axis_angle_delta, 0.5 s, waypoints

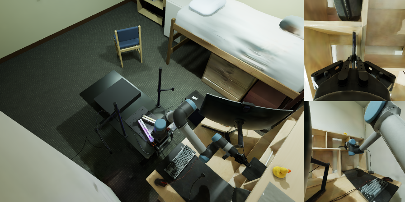R 767 90 522, 100 -8 -1, -1 0 -100, 13. Camera 489 -639 1871, -38 40 -83, 73 69 0

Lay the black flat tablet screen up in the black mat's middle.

position: -0.5 0.2 0.9; rotation: -0.10 -0.99 0.02 0.8; gripper: 0.0
